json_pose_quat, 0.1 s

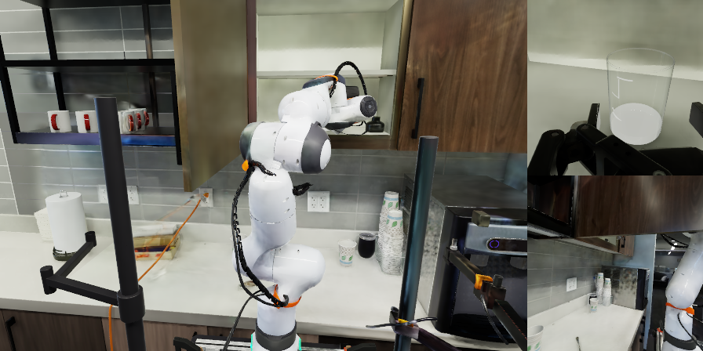R 604 -172 724, 94 29 -18, 29 -96 -1, 88. Camera -768 -43 827, 96 10 -26, 10 -99 0
{"arm": {"position": [0.604, -0.172, 0.724], "rotation": [0.098, -0.759, -0.111, -0.634], "gripper": 0.088}}

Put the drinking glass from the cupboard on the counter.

{"arm": {"position": [0.606, -0.173, 0.725], "rotation": [0.095, -0.758, -0.111, -0.636]}}
